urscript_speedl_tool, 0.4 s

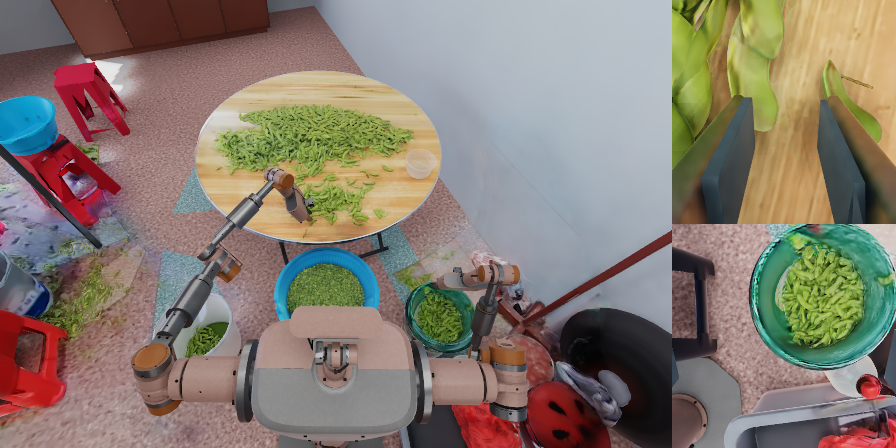R 431 1148 531, 1 95 31, 100 0 -4, 78. L -92 1137 832, 39 92 8, 21 0 -98, 24. Camera 1156, 1 82 57, 100 -2 0

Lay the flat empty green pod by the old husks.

speedl(in_tool([0.000, 0.000, 0.000, 0.00, 0.00, 0.00]), a=5) # right
rq_move(0) # right
speedl(in_tool([-0.001, -0.006, -0.001, 0.00, 0.00, -0.02]), a=5) # left
rq_move(176) # left
